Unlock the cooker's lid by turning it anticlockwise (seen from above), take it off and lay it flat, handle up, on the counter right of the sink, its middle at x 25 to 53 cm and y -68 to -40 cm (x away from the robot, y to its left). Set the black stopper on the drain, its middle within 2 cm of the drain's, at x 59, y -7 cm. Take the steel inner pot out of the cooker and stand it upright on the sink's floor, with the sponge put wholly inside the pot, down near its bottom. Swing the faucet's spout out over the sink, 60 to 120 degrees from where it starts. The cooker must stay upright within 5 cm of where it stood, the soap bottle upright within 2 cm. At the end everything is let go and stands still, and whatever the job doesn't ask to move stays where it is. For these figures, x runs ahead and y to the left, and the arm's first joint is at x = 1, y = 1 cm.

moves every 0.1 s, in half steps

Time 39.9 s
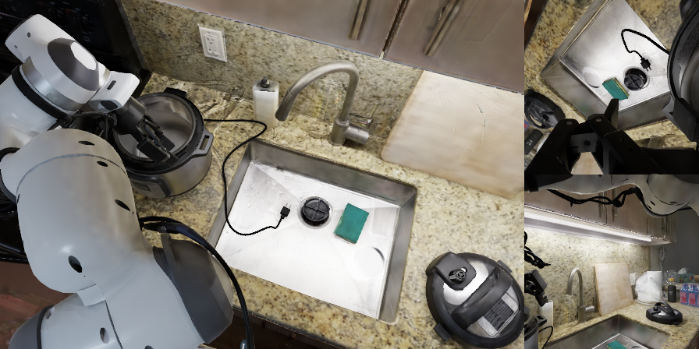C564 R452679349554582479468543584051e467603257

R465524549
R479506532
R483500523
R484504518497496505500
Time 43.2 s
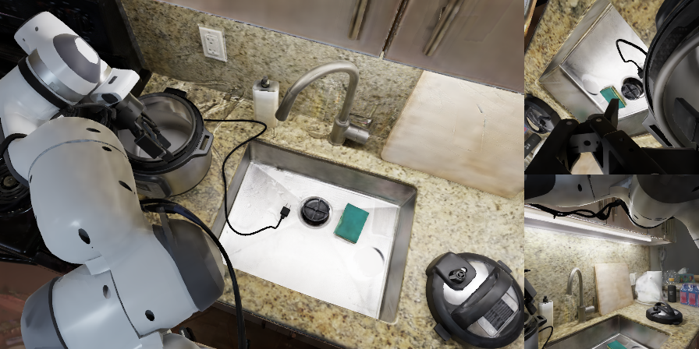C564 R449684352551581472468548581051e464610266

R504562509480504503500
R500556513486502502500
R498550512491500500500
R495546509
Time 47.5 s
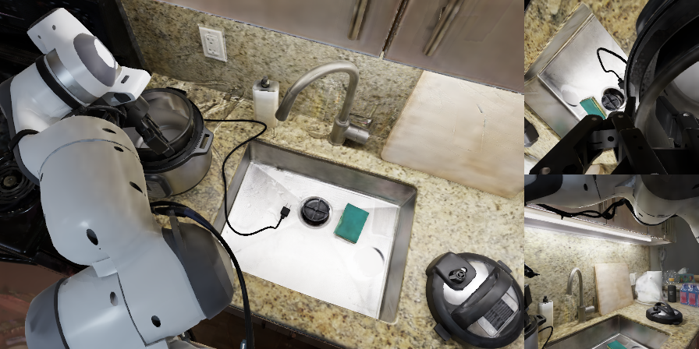C564 R447686356541589479458539582020e467607263

R509452491533490515480
R507452490533490515481
R506450492535490516482
R506446492535490516484
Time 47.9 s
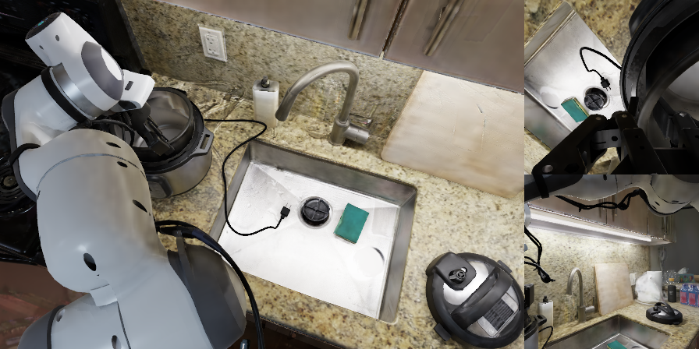C564 R447685356535593491453526584015e471600254

R506440492536490517485
R507436490538488518486
R508428489539488520488
R507424488541486521488
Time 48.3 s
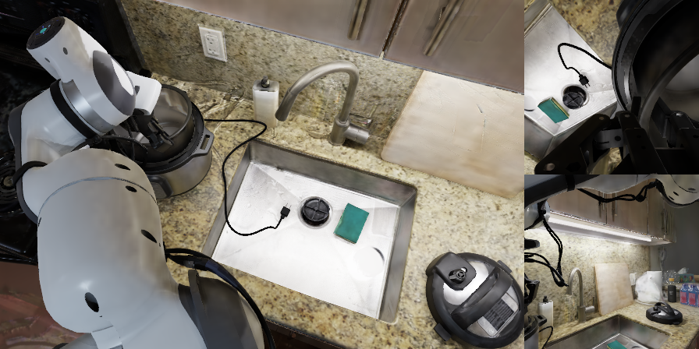C564 R448680358527596507448508585011e476595245

R501424480541486521489
R499426472539486520490
R500422466536486521490
R502418465534488520490
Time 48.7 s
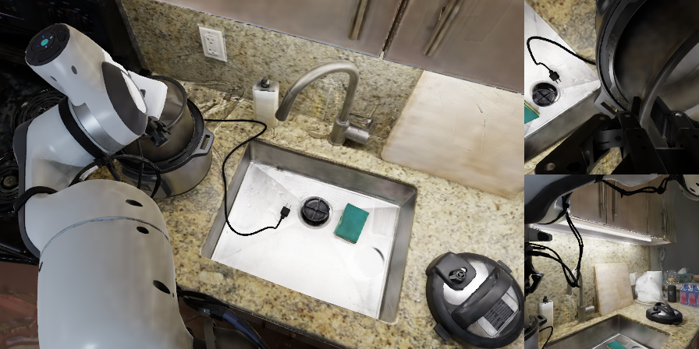C564 R447671360516596524444489582010e480591233

R504408466529490518490
R504402466525492513490
R500398470521492511490
R498396474521492511490
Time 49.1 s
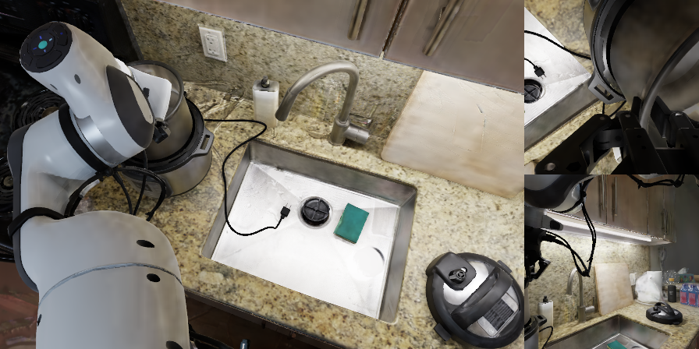C564 R448660358510594533442478579010e484589224

R496422478518494509490
R497448480512494507490
R496470482509496505490
R495480484507496504490
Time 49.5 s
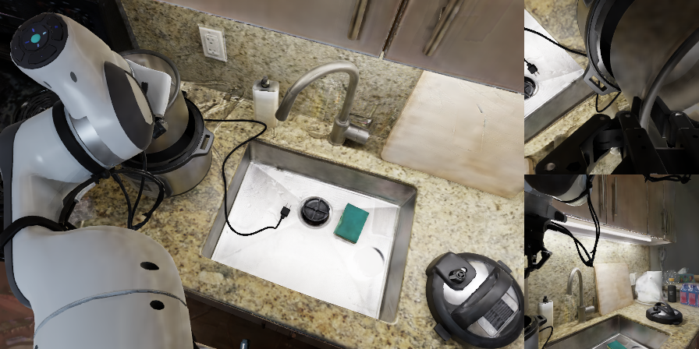C564 R448654357507593537442474577010e485589220

R495482484507498504490
R496480486507498504490
R496480486507498504490
R498484487506498501490
